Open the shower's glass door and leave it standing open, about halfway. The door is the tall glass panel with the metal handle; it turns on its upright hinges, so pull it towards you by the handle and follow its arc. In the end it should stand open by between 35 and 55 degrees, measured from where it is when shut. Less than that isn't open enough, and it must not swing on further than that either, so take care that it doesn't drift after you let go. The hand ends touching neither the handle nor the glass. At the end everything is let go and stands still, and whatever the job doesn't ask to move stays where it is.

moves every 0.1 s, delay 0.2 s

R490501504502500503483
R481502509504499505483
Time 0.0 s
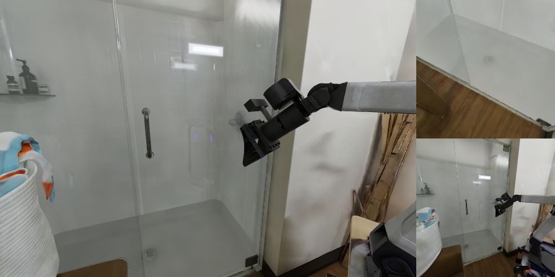C514 R533548371443565549565500576075

R459506518508498511495
R441513526511497514508
R426524533512496517500
R420527537513497519500
R418521540516498522500
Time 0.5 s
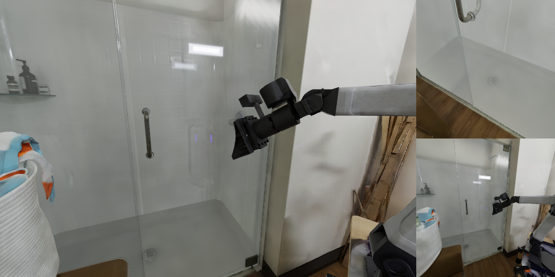C514 R518546377431550553561500579059

R416512540518498525500
R416506540519498527500
R419505540519498527500
R421501540520498527500
R421491539521497529500
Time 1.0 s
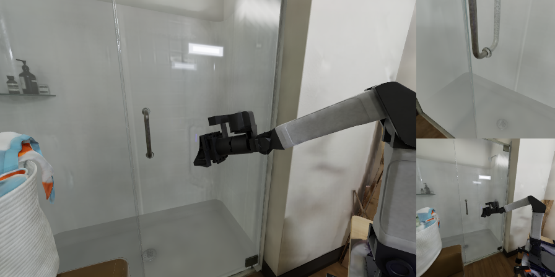C514 R487557391420523555557500582059

R429483532520497528500
R438484526519497525500
R457489516514498518500
R470496510511498512500
R485503503506498506500
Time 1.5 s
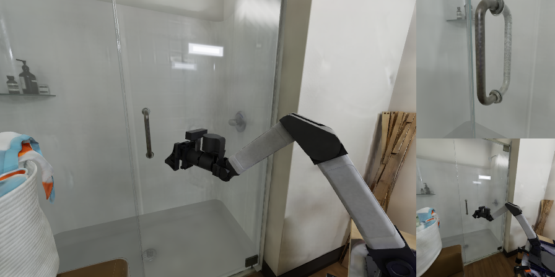C514 R459556405417486554555500584059

R491508500503499502500
R495514498
R495518498
R495520498500499497500
R495520498500499497500
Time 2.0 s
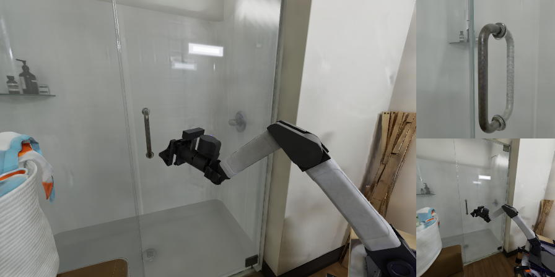C514 R457551406419476553555500584059

R495520498500499497500
R496515498499499497500
R498507499
hold
hold
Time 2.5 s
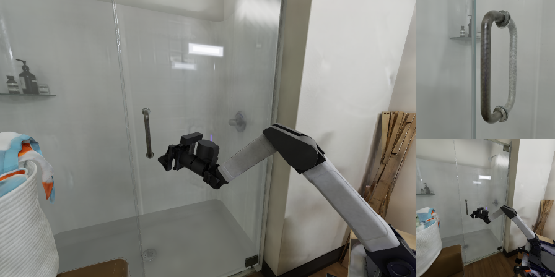C514 R456557406418479553554499584059

hold
R494497505
R488496509501500501500
R476496516
R469505521499500499500
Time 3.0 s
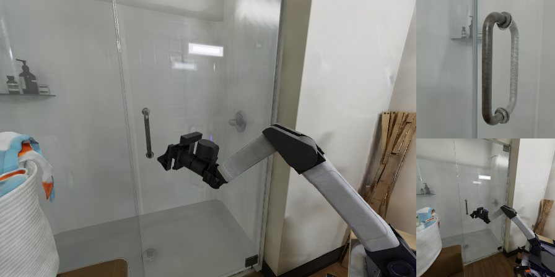C514 R454553407418475552554499584059

R465513524497500496500
R465519524496500495500
R469522522496500493500
R472523520495500493500
R478525516495500492500
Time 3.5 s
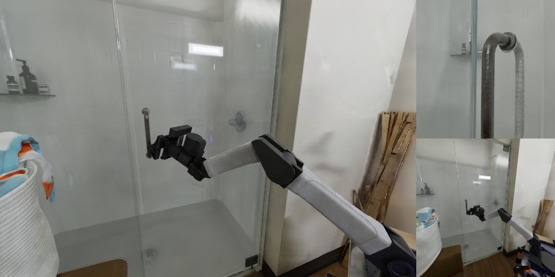C514 R441546415420466550554498584059

R483526514495500492500
R489529510494501492500
R493530508494501492500
R496530506494501491500
R497527505495501493500
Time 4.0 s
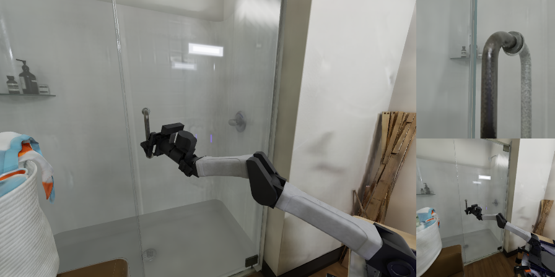C514 R434545419420466550553498585059

R498523505496501494500
R499520504496501495500
R499519504496501495500
R499517503497501496500
R500514503497501497500
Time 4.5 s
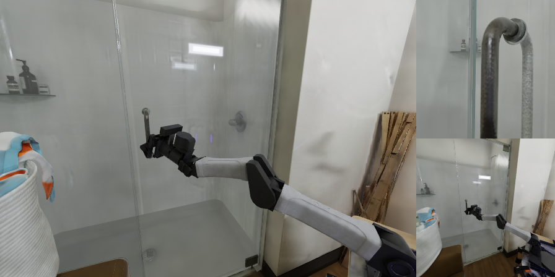C514 R434548419419470550553498585059

R500511503
R501507502
R501504502
R500503501
R500503501
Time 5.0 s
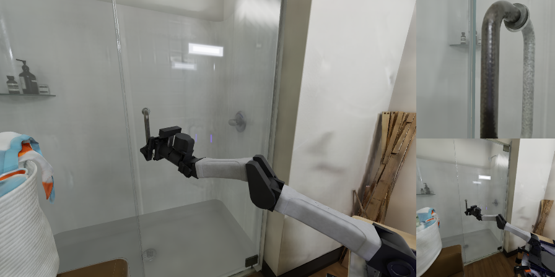C514 R433551419418473551553498585059

R500502500
hold
hold
hold
R501500501500500500460
R501499500500500500460
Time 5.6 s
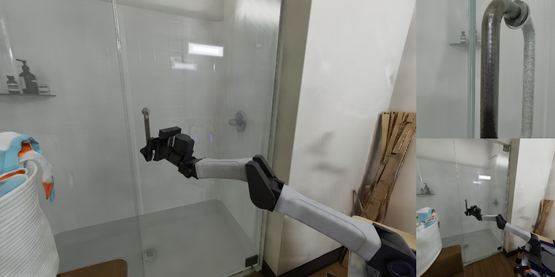C514 R433552419418474551553498585059

R501498500500500500460
R500495498501500501477
R499495497501499501484
R500495497501499501484
R500495496501499500484
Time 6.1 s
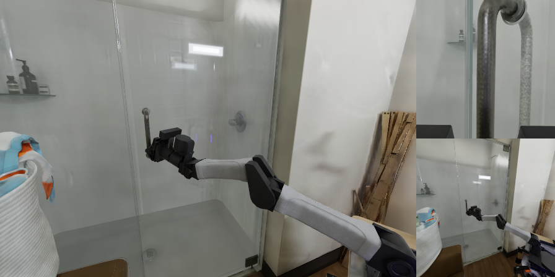C514 R434553420418474552554498584017

R501495494
R505495486499497499490
R508496478498496497490
R515496466498494497490
R520496457498493497490
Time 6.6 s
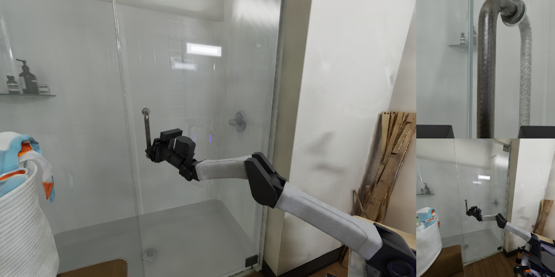C514 R435553417418473550553498585016

R527496448498492497490
R532496443498491497490
R537496440498490497490
R540496439497489496490
R544496439497489496490
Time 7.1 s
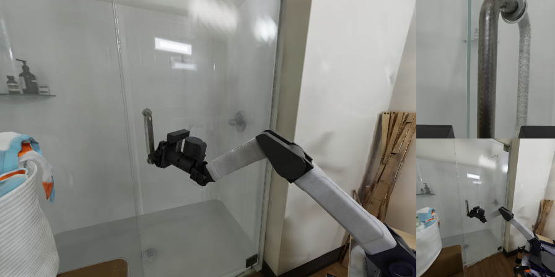C514 R446553398413478544545497589016

R546496439497488496490
R550496440497488496490
R553496440497488496490
R556496442497488496490
R558496443497488496490
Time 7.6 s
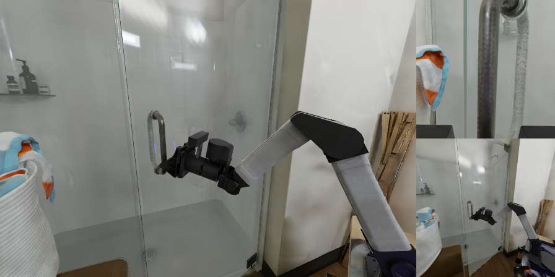C514 R465553375407484532533497594016

R561496445497487496490
R563496446498487496490
R565496448498486496490
R567497450498486495490
R566496454498486495490
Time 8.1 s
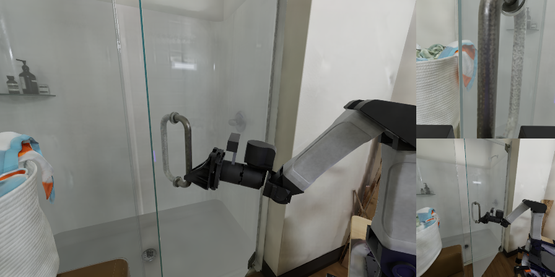C514 R489553354403490520520497598016

R565497457498486495490
R557496464498487496490
R551497469498488497490
R536496477498490498490
R525496482498492499490
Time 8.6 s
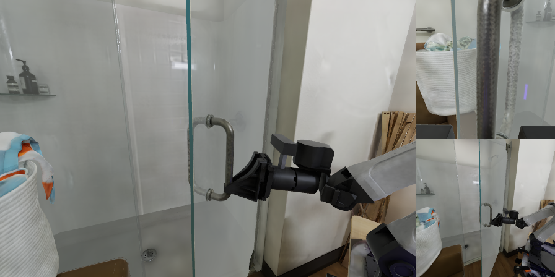C514 R514553340400496507507498600016

R513495488498494499490
R506495491499496500490
R504495492499496500490
R503495492499496501490
R503495492499496501490
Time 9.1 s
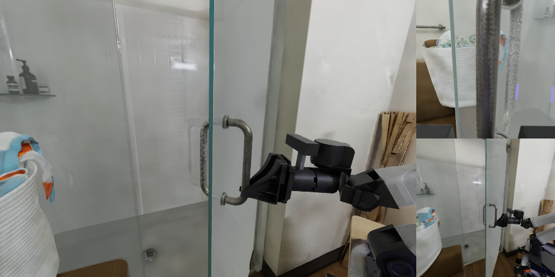C514 R520553338400497504504498600016

R503495492499496501490
R503495492499496501490
R502495493499496501490
R501495493499497501490
R499495494499497501490
R499495495
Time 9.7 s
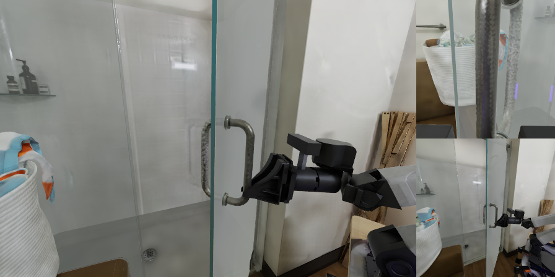C514 R521554338400498504504498600016

R499495496
R499495496
R499495497
R499495497
R499495497
R499496497
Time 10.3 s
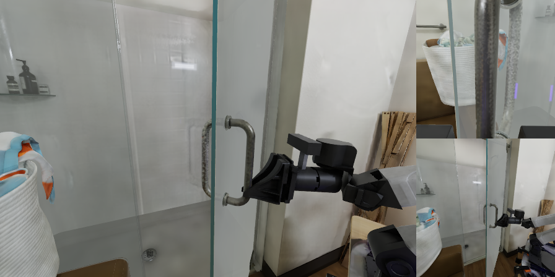C514 R521554338400498503503499600016

R499496497
R499496497
R499496497
R499496497
R499496497500498501540
R499496497500498501540
R503496497501498500538
R507498507504504499517
R516502515505509497500
R524505516505509495500
R529507515505508493500
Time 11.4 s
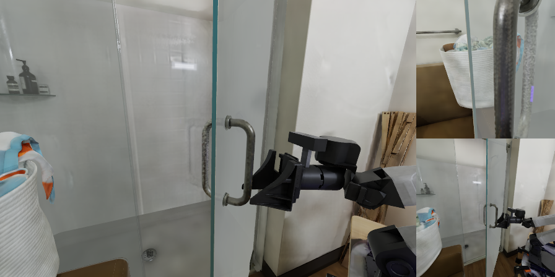C514 R523551332400497494494503600060

R531511514504507491500
R524516516503508490500
R518521518502509489500
R509521518503509491500
R505520521504510492500
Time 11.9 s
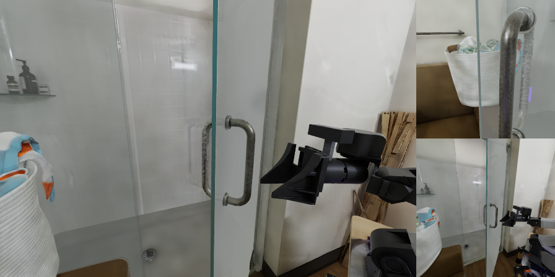C514 R533547330400498492492502600059

R502516523506511495500
R502512525507512496500
R501510526507513497500
R501510527507513497500
R500508525507513498500
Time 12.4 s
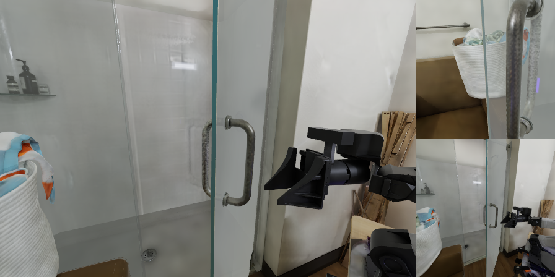C514 R534550329401502489489505599059

R500507522506511498500
R499506519505510498500
R499505516503509499500
R499504513501507499500
R500504509500505499500
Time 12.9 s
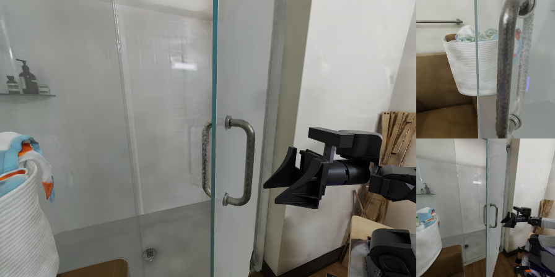C514 R535551333400504496496499600059

R500503505
R500502502
hold
R500502499
R500502498
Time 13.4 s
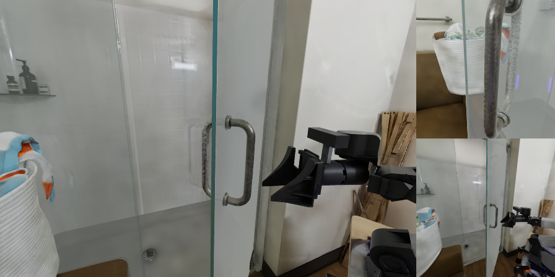C514 R535551336400504501501498600059

R500502498
R500502498
R500501498
R500501498
R500501498
R500501498
R500501498
R500502498
R500502499
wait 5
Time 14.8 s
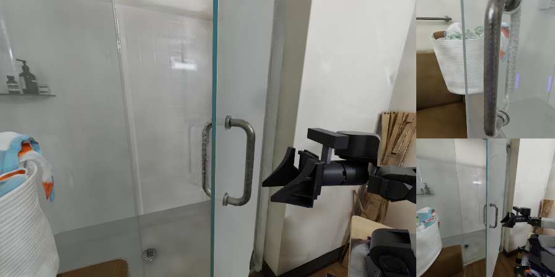C514 R535552336400505501501498600059

hold
hold
hold
hold
hold
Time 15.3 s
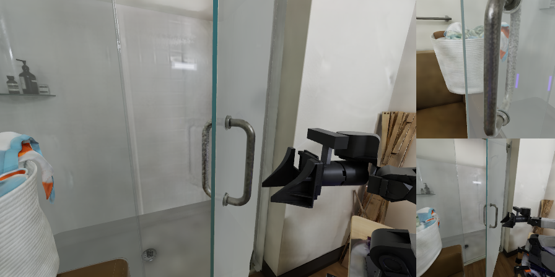C514 R535552336400505501501498600059

done
